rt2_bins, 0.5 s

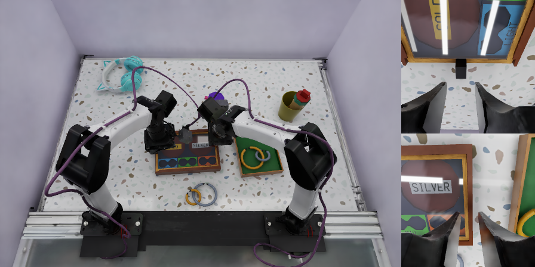R 283 -54 64, 38 3 -92, 7 -100 -1, 27. L 262 181 69, 0 -8 -100, -100 -9 0, 37. Camera -170 24 964, 48 -1 -88, 0 -100 1

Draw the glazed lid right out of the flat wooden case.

0 129 129 129 128 128 128 177 128 128 127 129 128 128 150
